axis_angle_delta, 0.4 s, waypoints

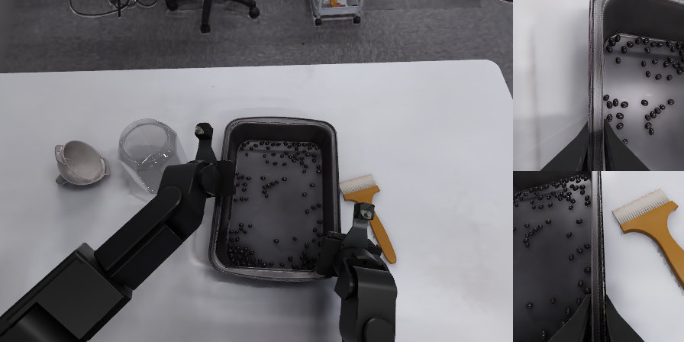R 426 -175 42, 67 16 -73, -2 -97 -23, 12. L 541 48 39, 46 -23 -86, 0 -97 26, 12. Camera 212 -64 720, 46 6 -89, 7 -100 -3

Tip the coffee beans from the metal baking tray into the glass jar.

right position: 3.3 1.3 8.8; rotation: -0.51 -0.72 0.47 8.3; gripper: 0.0
left position: 2.1 1.6 8.0; rotation: -0.58 -0.73 0.37 7.8; gripper: 0.0
